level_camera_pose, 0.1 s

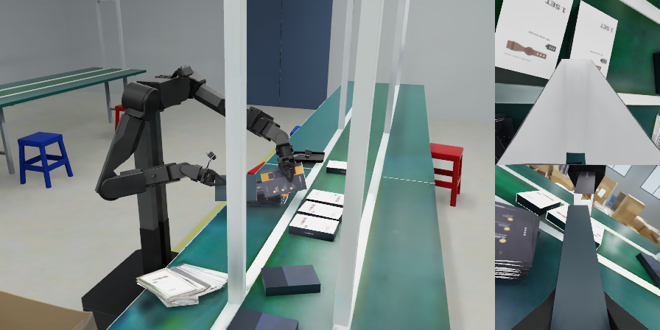R -95 690 1676, 95 27 -18, -6 -42 -90, 30. L 176 663 1646, 19 87 -45, -19 -41 -89, 35. Camera 832, 0 34 94, 100 0 0
R476672669595527482494458410030 L544666662519587455481459411035

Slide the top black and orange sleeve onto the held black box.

R480672669594529482495458409000 L544666662519587455481459411032
